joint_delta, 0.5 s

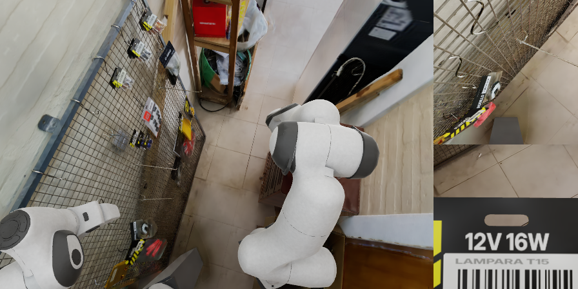R joints -35 37 -5 -132 52 168 -63, 347 -573 170, 13 5 -99, 32 -95 0, 40. L joints 1 -39 -1 -159 0 119 45, 321 233 501, -2 0 -100, 1 -100 0, 78. Camera 169 -118 1219, 29 -13 -95, -44 -90 -2

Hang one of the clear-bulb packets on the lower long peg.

R340381788345691479110497
